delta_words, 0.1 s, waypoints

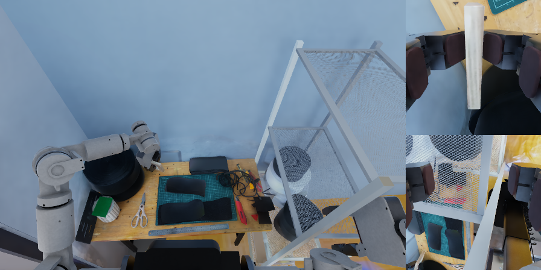R 465 778 221, -1 96 27, 2 27 -96, 101. L -282 1089 682, -4 98 21, -38 18 -91, 19. Camera 1195, 1 77 64, 100 -1 0

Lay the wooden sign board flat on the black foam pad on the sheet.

R up 3 away 2 tipaway 0 L right 6 up 4 near 4 tipaway 1 close 1
